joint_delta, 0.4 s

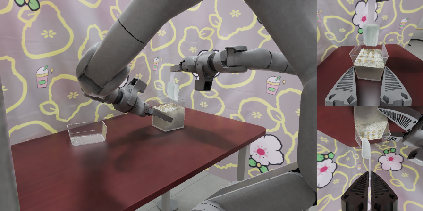R joints -87 -43 -19 -150 -148 9 59, 459 -232 246, 96 -19 -21, 21 97 10, 6. L joints 12 21 59 -64 -19 2 -56, 474 -171 54, -7 -86 -50, -100 8 -1, 107. Camera -353 692 438, 67 -69 -27, -72 -70 0

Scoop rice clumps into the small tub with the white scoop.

R501497504502503506498494 L499500502500498501499459
